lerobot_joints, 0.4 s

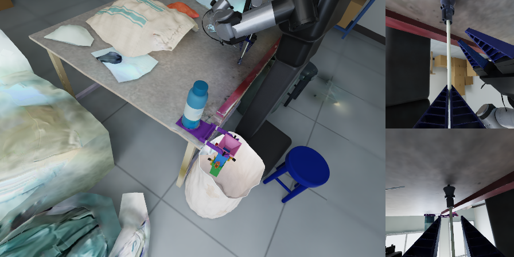R joints -40 -40 50 -78 -102 73 -6, 236 -38 84, -38 62 -69, -86 -50 2, 36. L joints -50 37 -52 -80 112 84 6, 216 -10 175, -58 -58 -57, 71 -71 0, 5. Camera -246 1158 868, 29 -51 -81, -72 -67 17
{"right_j1.pos": -40.3, "right_j2.pos": -39.5, "right_j3.pos": 49.8, "right_j4.pos": -78.1, "right_j5.pos": -101.9, "right_j6.pos": 73.0, "right_j7.pos": -6.5, "right_grip.pos": 35, "left_j1.pos": -50.3, "left_j2.pos": 36.8, "left_j3.pos": -51.6, "left_j4.pos": -80.2, "left_j5.pos": 111.9, "left_j6.pos": 83.7, "left_j7.pos": 5.8, "left_grip.pos": 5}

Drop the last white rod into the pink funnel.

{"right_j1.pos": -40.6, "right_j2.pos": -47.0, "right_j3.pos": 45.5, "right_j4.pos": -80.9, "right_j5.pos": -107.4, "right_j6.pos": 78.7, "right_j7.pos": -7.7, "right_grip.pos": 68, "left_j1.pos": -41.9, "left_j2.pos": 50.6, "left_j3.pos": -48.5, "left_j4.pos": -102.4, "left_j5.pos": 113.5, "left_j6.pos": 80.6, "left_j7.pos": 0.4, "left_grip.pos": 0}
